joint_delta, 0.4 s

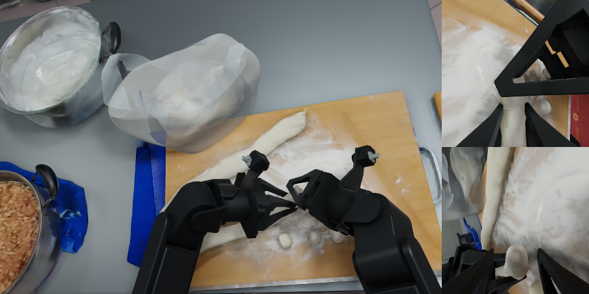R joints -37 -5 31 -71 -73 -40 53, 535 101 65, 30 74 -60, -17 -58 -80, 50. L joints 28 -17 -11 71 57 -37 -68, 513 121 56, 30 -76 -57, -70 -59 41, 21. Camera 358 17 747, 31 33 -89, 23 -94 -27

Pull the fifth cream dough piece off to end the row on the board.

R497505513502506513501462 L500500500500500500500499
